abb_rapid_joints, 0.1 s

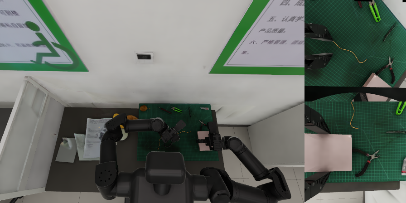R joints 44 -70 -28 -132 -126 54 -59, 262 -345 38, 17 1 -98, 4 -100 -1, 95. L joints -66 15 -85 -104 131 51 76, 296 -125 51, 18 -21 -96, -76 -65 0, 35. Camera 71 45 1221, 39 0 -92, 2 -100 1
T_ROB_R: MoveAbsJ [43.8,-69.6,-28.4,-132.4,-125.5,54.3,-59.3], vmax, fine, tool0;
T_ROB_R: g_MoveTo 95.4;
T_ROB_L: MoveAbsJ [-65.6,15.4,-84.6,-104.3,131.2,50.7,75.6], vmax, fine, tool0;
T_ROB_L: g_MoveTo 34.7;

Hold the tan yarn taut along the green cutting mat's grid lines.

T_ROB_R: g_MoveTo 84.2;
T_ROB_L: MoveAbsJ [-63.6,20.5,-86.8,-113.5,133.5,41.1,80.8], vmax, fine, tool0;
T_ROB_L: g_MoveTo 36.3;
